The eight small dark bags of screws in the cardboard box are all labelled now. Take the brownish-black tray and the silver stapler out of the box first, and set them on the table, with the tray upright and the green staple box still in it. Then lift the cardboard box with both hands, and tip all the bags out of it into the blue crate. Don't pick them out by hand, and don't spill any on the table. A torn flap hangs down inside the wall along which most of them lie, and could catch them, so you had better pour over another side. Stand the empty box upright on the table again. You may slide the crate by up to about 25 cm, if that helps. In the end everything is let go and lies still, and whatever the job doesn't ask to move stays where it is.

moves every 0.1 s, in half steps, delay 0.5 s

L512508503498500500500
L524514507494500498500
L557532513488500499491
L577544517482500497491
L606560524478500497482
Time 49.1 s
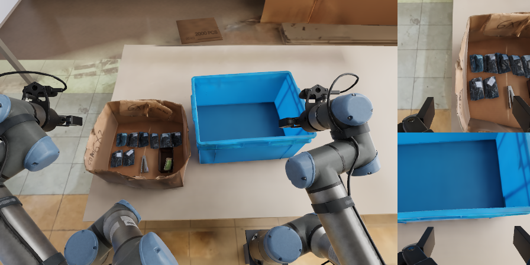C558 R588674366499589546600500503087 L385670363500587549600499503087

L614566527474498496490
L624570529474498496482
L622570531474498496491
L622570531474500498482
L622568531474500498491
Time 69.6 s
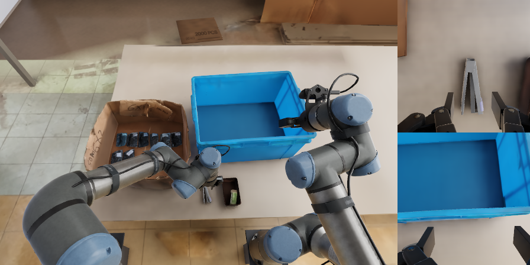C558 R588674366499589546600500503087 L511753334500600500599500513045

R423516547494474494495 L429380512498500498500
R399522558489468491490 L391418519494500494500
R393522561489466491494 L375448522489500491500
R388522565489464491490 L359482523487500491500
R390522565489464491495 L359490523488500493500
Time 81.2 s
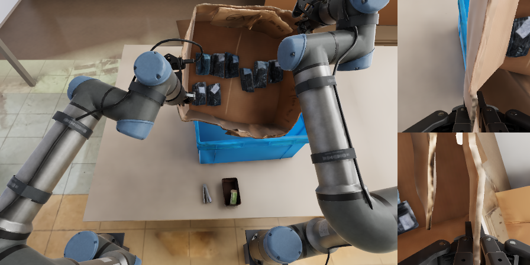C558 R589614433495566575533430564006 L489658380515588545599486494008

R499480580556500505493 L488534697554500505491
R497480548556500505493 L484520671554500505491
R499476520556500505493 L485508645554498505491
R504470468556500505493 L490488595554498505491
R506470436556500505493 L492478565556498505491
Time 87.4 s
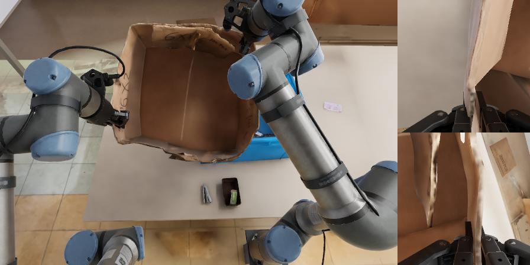C558 R534621414495579561531443576006 L435656351516595527599484499009

R367556484480498497493 L370514464480498499490
R371578494478498497493 L374528472476498497490
R401616518474500498493 L405560492474500498490
R424636535474498498493 L430582508474498498490
R459654551474498498493 L468602528476498497490
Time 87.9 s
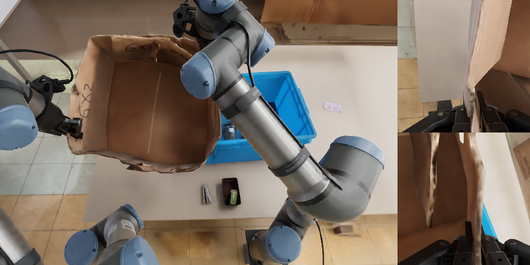C558 R502628408496586551530453583006 L403656340517597515598482501009

R475658556476496495493 L482604533476498497490
R490660559476498495493 L494604540476498497490
R488662559476498497493 L494604540476498497490
R489662557476498497493 L495606542476498497490
R489662557476498497493 L495606542476498497490
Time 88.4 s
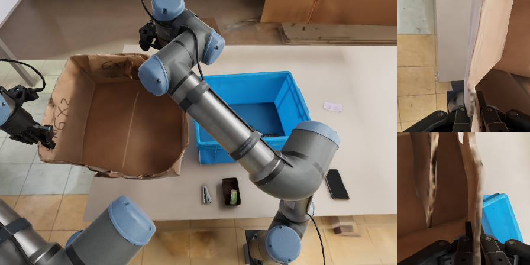C558 R478651411497594533528469591006 L381668338519598496598481506009

R491650551478498495493 L495598542478498497490
R491638547480498497493 L496590538480498497490
R494598534486498499493 L498566528486498497490
R495570524490498499493 L497546520488498499490
R499530510 L498520508
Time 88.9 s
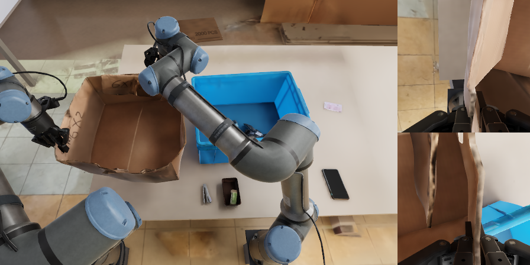C558 R474688424499599514526486596006 L378692347521595478597481511009

R500514504 L500508502
hold
hold
R502514502 L500512500
R504528502 L502526500
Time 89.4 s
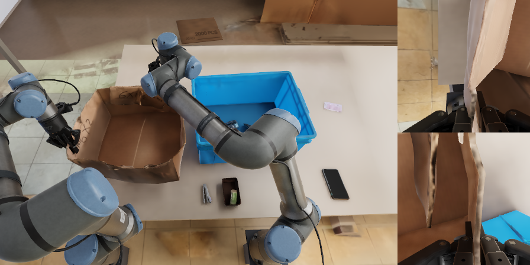C558 R472712432501600502524498597006 L378708354524591466597481516009

R506562504 L506560504
R510584505 L508586504
R510590505 L508592506
R508582506 L508582504
R508566504 L506564504
R506554504 L506552502
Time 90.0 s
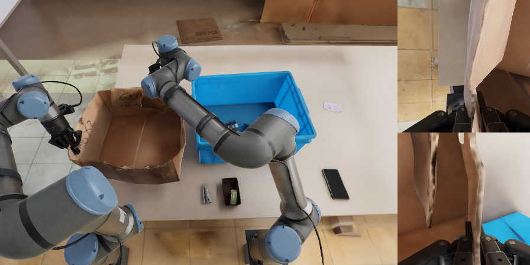C558 R472717432501600502524498597006 L378712354523591466597481516009

R506538502 L504538500
R504532502 L504530500
R504522502 L502522500
R504520502 L502516502
R504512502500500500527 L502510500500500500525
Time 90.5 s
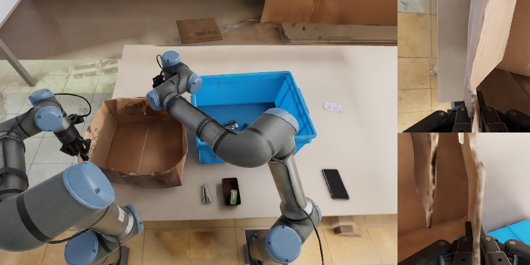C558 R474734433501600502524498597006 L379729355523591466597481516009

R504510500500500500527 L502506500500500500525
R504506500498500500527 L502502500500500500525
R500504498498500500517 L500500502500500500514
R500502498498500500505
hold
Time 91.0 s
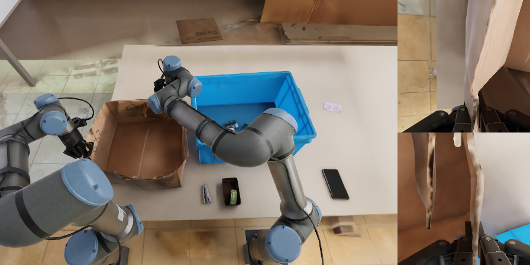C558 R474739434500600502524498597006 L380735356523591466597481516008

hold
hold
hold
hold
hold
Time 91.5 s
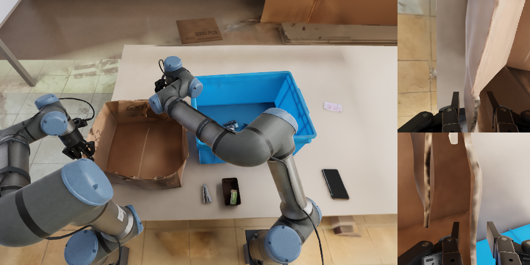C558 R475740434500600501524499597033 L380735356523591465597481515033

hold
R500484500 L498488500
R500466500 L496474498
R500426500 L490440497
R498392500 L484416497
R500362498 L478386499
R504350496 L478372499
R527350484 L482370505516502507514
R548356473 L489378513531504512514
R578388459508526506510 L497392522549508521533
R593412454513552509510 L502400528558510525521
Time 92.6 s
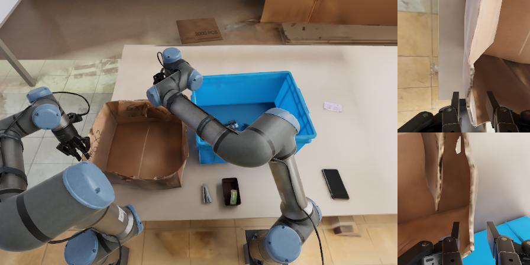C558 R475727433501600501524499597033 L378724355523591465597481516033

R617442443515564513517 L508418526558508525534
R626454438513558511508 L507430524551506523521
R634464434513554511514 L505452518535504516520
R634464436513554511507 L505468512523504511510
R636464436513554511514 L502486504508502504505
